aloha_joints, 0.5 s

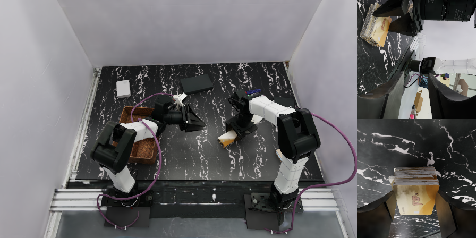R joints 21 109 72 -54 -1 77, 297 -152 33, -1 -1 -100, -83 -56 1, 54. L joints -25 96 45 26 52 -65, 281 7 153, 17 -95 -25, -4 -26 97, 34. Camera -176 64 966, 51 4 -86, 4 -100 -3
[-0.440, 1.667, 0.780, 0.461, 0.906, -1.127, 0.37, 0.374, 1.895, 1.263, -0.950, -0.012, 1.344, 0.60]

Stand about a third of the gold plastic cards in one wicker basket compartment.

[-0.440, 1.667, 0.780, 0.461, 0.906, -1.127, 0.37, 0.377, 1.853, 1.358, -1.065, -0.043, 1.251, 0.44]
